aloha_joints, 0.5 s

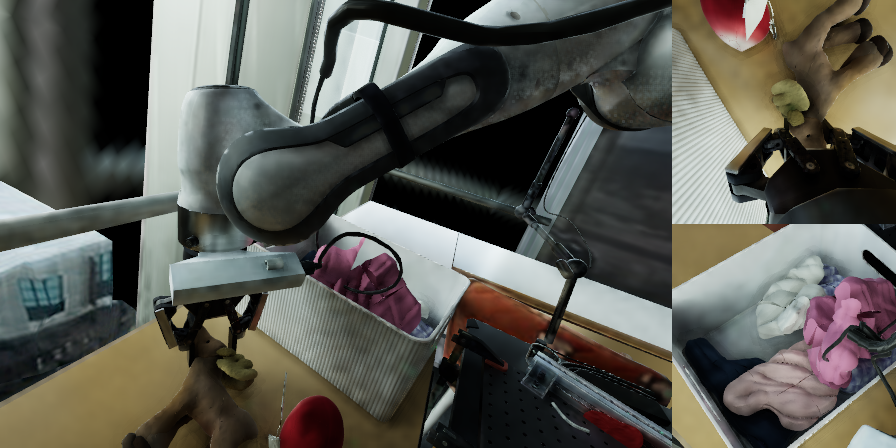R joints 11 55 12 -78 -12 126 56, 657 245 48, -10 -3 -99, 50 87 -7, 51. Camera 400 523 405, 39 -86 -33, -84 -48 25
[0.197, 0.964, 0.204, -1.370, -0.213, 2.201, 0.983, 0.57]

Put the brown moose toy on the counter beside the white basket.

[0.228, 0.988, 0.175, -1.338, -0.213, 2.211, 0.992, 0.72]
